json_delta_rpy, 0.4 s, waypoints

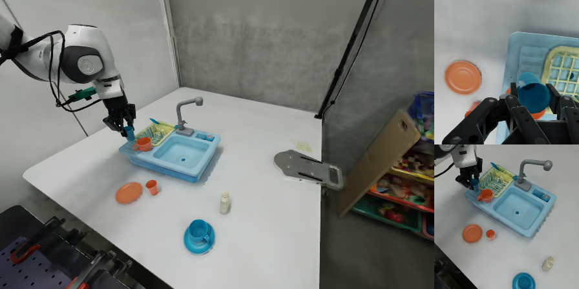R 552 170 190, -1 1 -100, 98 17 -1, 42. Camera 212 -390 564, 70 34 -63, 43 -90 0

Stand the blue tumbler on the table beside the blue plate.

{"arm": {"position": {"x": -8.1, "y": -33.4, "z": 23.9}, "rotation": {"roll": -0.3, "pitch": 0.1, "yaw": 7.9}, "grip": 0.01}}
